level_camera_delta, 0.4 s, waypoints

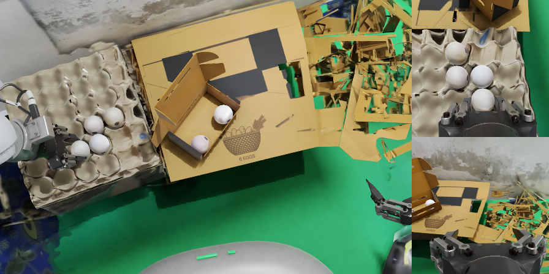R 347 1001 189, -30 60 74, 93 1 37, 97. L -277 1176 271, 34 93 15, 32 3 -95, 39. Camera 1382, 0 97 25, 100 0 0

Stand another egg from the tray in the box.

L498449500500493501493
